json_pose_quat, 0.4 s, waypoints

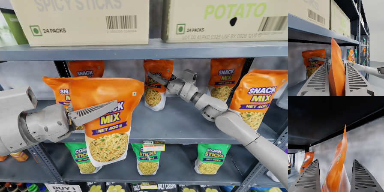R 684 -47 212, 70 66 27, 70 -71 -7, 103. L 351 130 241, 53 -85 7, -85 -53 0, 54. Base. Camera 57 24 420, 87 0 -50, -1 -100 -2
{"right": {"position": [0.684, -0.047, 0.212], "rotation": [0.322, -0.571, -0.203, -0.727], "gripper": 0.103}, "left": {"position": [0.351, 0.130, 0.241], "rotation": [0.355, 0.596, -0.331, 0.640], "gripper": 0.054}, "base": [0.000, 0.000, 0.000]}

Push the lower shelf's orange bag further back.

{"right": {"position": [0.632, -0.102, 0.202], "rotation": [0.271, -0.627, -0.228, -0.694], "gripper": 0.117}, "left": {"position": [0.352, 0.130, 0.240], "gripper": 0.047}}
